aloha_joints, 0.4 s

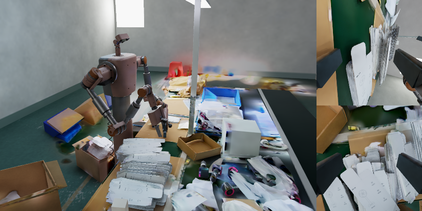R joints 135 -80 -86 -101 7 127 0, 505 -386 230, 34 -2 -94, -7 -100 -1, 78. L joints -97 -87 147 -92 -36 32 -58, 419 -85 70, 26 -87 -41, 10 -40 91, 78. Camera 944 -1676 907, -32 88 -34, 94 34 0
[-1.700, -1.523, 2.570, -1.614, -0.623, 0.561, -1.014, 1.00, 2.363, -1.403, -1.501, -1.758, 0.125, 2.214, 0.005, 1.00]

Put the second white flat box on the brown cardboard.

[-1.705, -1.609, 2.571, -1.484, -0.628, 0.499, -0.977, 1.00, 2.363, -1.403, -1.501, -1.758, 0.125, 2.214, 0.005, 1.00]
